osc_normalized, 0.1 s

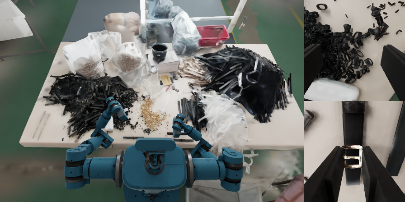R 360 -180 36, 1 1 -100, -100 1 -1, 17. L 458 231 135, 10 -19 -98, -88 -48 0, 60. Camera -148 22 1396, 51 -1 -86, 1 -100 1

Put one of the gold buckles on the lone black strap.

[-0.002, 0.001, -0.026, 0.000, 0.000, 0.000, 0.67, 0.000, 0.000, 0.000, 0.000, 0.000, 0.000, -0.66]
